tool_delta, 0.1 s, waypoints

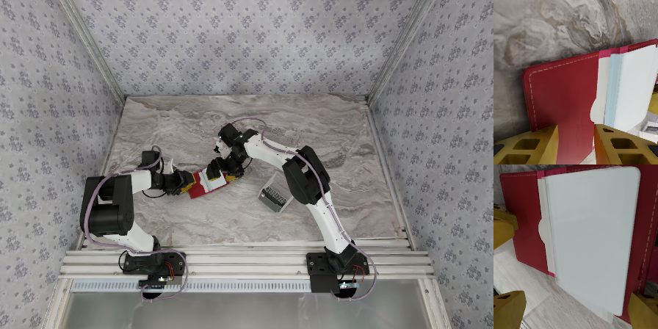R -103 914 466, -54 81 -22, 76 58 30, 70. L -209 934 455, 65 71 29, 65 -71 28, 22. Camera 955, 0 87 50, 100 0 0

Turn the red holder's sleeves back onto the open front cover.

R499464495505498496499 L496493501504500499499
